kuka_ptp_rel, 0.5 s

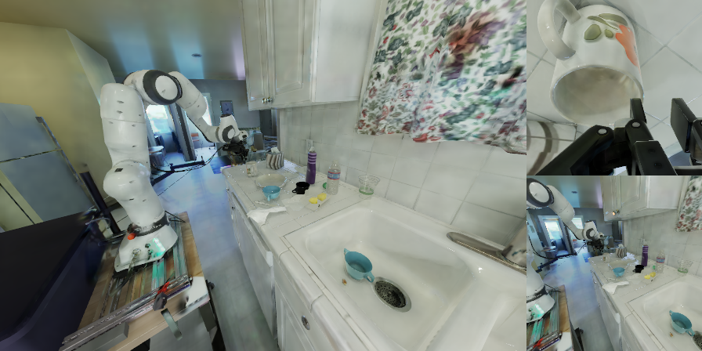R joints 0 14 28 -122 -8 160 0, 597 310 349, 36 23 -90, -53 85 0, 26. Camera 154 -693 656, 47 79 -39, 84 -54 -6

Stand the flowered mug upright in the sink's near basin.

PTP_REL {A1 -0.21, A2 0.74, A3 0.11, A4 0.11, A5 -0.88, A6 0.49, A7 0.59}
GRIP(26.2)
